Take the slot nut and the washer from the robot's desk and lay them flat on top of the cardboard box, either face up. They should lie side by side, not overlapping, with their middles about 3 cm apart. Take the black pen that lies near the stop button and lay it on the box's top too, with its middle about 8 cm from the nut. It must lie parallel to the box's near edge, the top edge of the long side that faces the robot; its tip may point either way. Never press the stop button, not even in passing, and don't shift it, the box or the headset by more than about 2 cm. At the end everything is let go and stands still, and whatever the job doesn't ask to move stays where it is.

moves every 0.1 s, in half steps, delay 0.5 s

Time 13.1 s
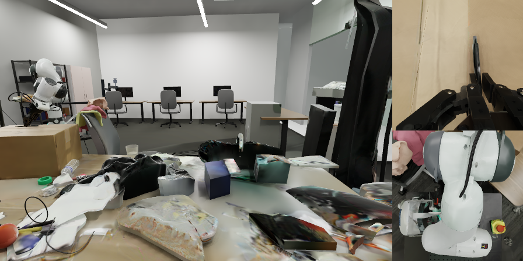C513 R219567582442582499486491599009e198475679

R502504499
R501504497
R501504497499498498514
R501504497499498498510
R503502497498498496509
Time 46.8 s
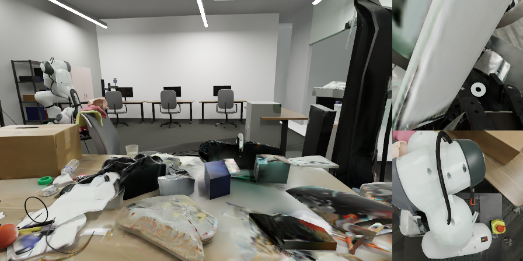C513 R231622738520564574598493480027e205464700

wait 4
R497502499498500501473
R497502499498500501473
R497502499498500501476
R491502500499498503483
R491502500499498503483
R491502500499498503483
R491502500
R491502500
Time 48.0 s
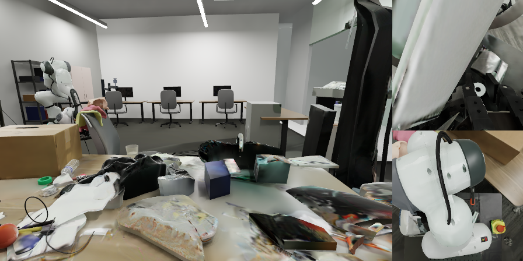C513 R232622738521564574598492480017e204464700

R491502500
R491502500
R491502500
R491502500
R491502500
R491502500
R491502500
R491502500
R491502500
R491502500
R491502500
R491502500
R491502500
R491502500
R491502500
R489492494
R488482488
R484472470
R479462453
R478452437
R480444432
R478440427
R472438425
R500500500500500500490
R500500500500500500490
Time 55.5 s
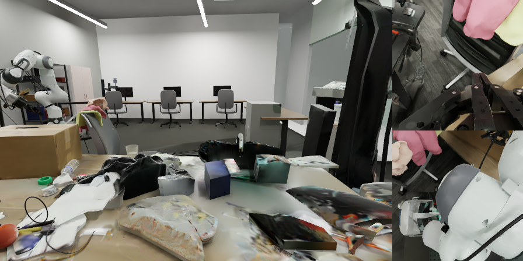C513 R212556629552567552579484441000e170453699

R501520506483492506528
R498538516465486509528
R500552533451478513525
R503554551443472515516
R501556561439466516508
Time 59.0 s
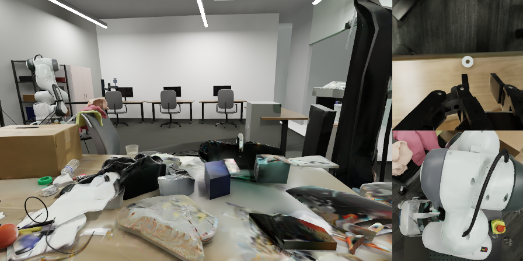C513 R209622639509600496599491494028e185461690

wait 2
R497518503
R495534504
R495538504
R492546497
R493546494
R494546492
R497542493
R498534490
R499530492
R500528491
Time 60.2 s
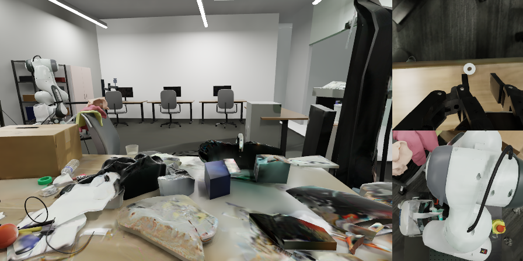C513 R209625641509600498599490494028e185462688

R499526492
R499524492
R499524492
R499520492
R499516492
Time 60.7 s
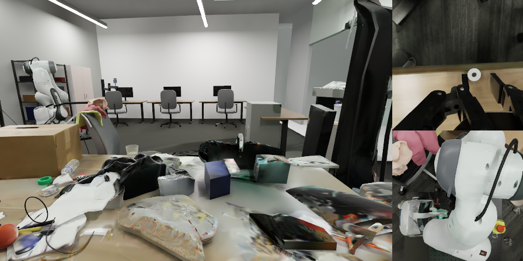C513 R208630641509600498599491494028e185466682

R499512492
R497510493
R498508495
R498506496
hold
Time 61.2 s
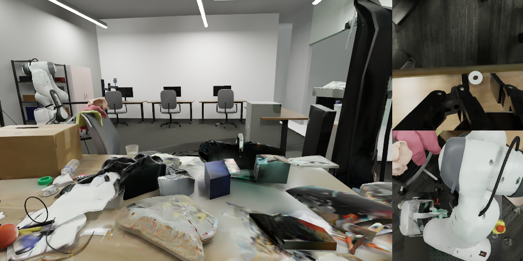C513 R208633641509600498599491494028e185469679

hold
hold
hold
hold
hold
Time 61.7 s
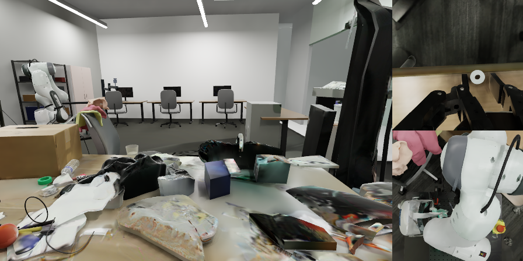C513 R208635640509600496599491494028e185470677

R499500503
R500504504
R500506504
R498510505
R497510503
R497512503
R497512503
R495512504
R495512504
R496512506
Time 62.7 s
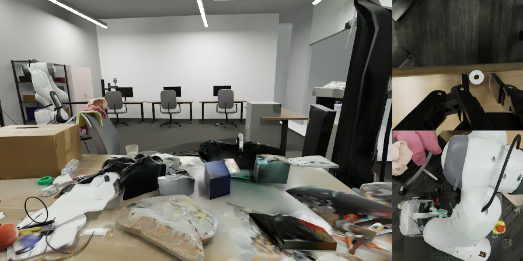C513 R208635640509600496599491494028e185471677

R496512506
R496512506
R496512506
R496512506
R496512506
R496512506
R496512506
R496512506
R496512506
R496504506
R494496507
R494496507
R494498507
R494500507
R494502507
R494502507
R494502507
R494502507
R494502507
R494502507
R494502507
R494502507
R494502507
R494502507
R494502507
R494502507
R494502507
R494502507
R494502507501500502472
R494502507501500502472
R494502507503500501475
R495496509503500501483
R495496509503500501483
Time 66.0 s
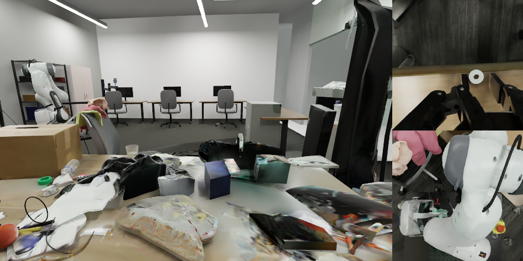C513 R208635640509599496599491494028e184471677

R495496509503500501483
R495496509
R495496509
R495496509
R495496509
R495496509
R495496509
R496496506
R498496505
hold
R502496499
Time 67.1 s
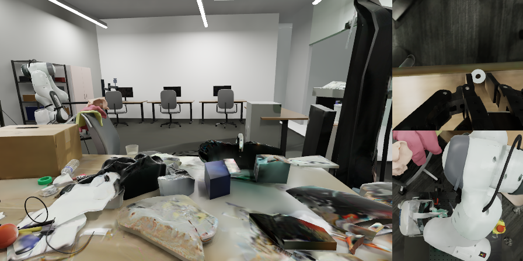C513 R208635640509599495599491494017e184471677

R503496497
R504496494
R504496494
R504496494
R504496494
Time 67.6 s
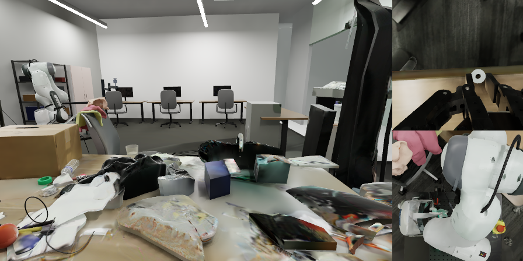C513 R207635641508600497599491494017e185470677

R502498495
R503498497
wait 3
R501490497
R501478497
R500460496500504500490
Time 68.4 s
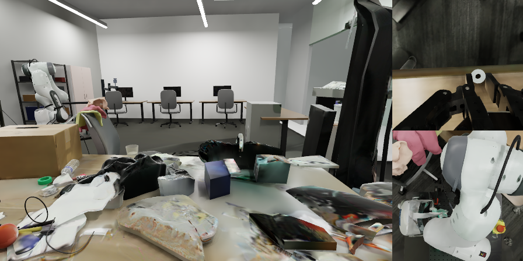C513 R207634641509600497599491494017e185470678

R500444496500508500490
R500410496500516500490
R500384496498520501490
R501354497498524501490
R503336501500526500490
R501328506500528500490
R495328509499530498490
R492330506499532498490
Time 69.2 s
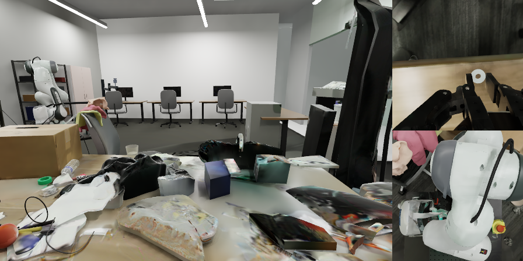C513 R207627638508600497599491490017e185464686

R490332502499532498490
R491332495497532499490
R489332485496530500490
R486340456495532502490
R484350430494536505490
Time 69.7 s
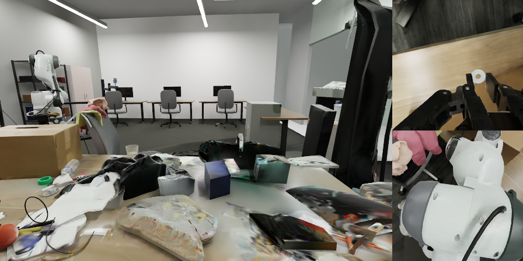C513 R209598635506600496596493474017e175450710

R482392392494536507490
R481432361493536510490
R484476343496534511490
R488506334499532512490
R493540349500526511490
